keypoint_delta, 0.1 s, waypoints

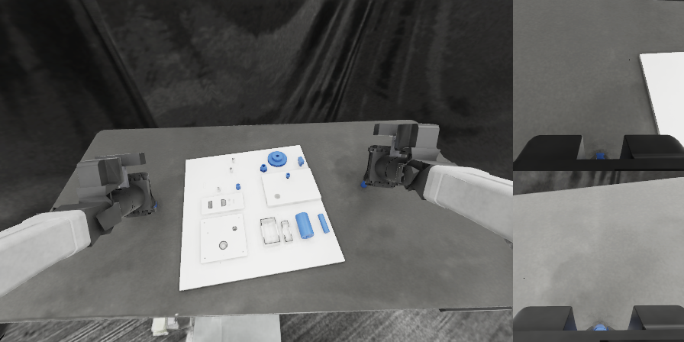R 306 504 353, 7 70 71, 99 1 -11, 13. L -296 518 288, -7 70 71, 99 0 10, 6. Camera 544, -2 79 61, 100 2 0

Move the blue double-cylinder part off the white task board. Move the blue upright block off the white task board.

R500499501513502496487502500 L500500501494500498506500499
